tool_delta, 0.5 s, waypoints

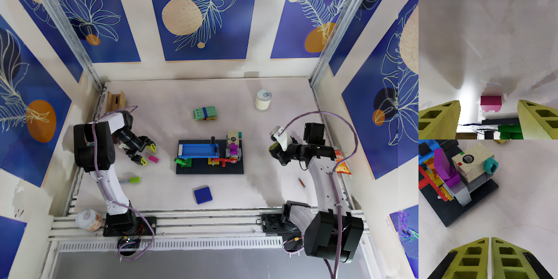R 230 804 426, -53 70 48, 67 0 74, 0. L -289 933 460, 45 87 -21, 43 0 90, 55. Camera 949, -2 86 51, 100 2 0

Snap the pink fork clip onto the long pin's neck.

R500500500 L497500504499500501501
